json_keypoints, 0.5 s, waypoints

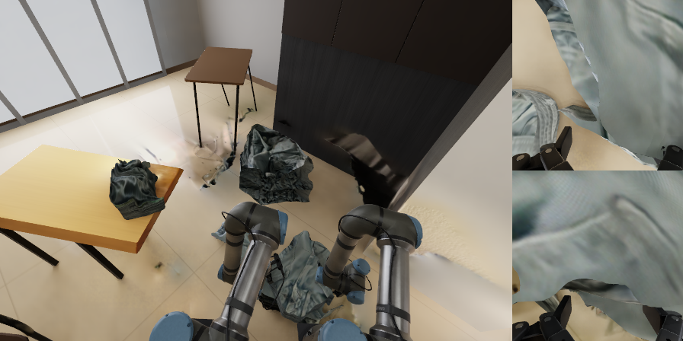R 349 -428 149, 4 26 -96, 99 14 7, 87. L 404 -70 162, 22 -18 -96, -92 -37 -14, 87. Camera -93 23 1515, 70 0 -72, 3 -100 3
{"right": {"points": [344.8, -458.8, 264.5, 296.1, -435.1, 144.7, 402.0, -420.0, 152.7]}, "left": {"points": [377.9, -48.8, 276.7, 355.0, -89.8, 153.9, 453.6, -50.0, 169.2]}}

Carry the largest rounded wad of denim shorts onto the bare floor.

{"right": {"points": [342.0, -458.8, 261.0, 292.5, -434.1, 141.7, 398.9, -420.1, 148.9]}, "left": {"points": [378.3, -53.3, 274.8, 355.6, -95.5, 152.3, 454.5, -55.9, 167.6]}}
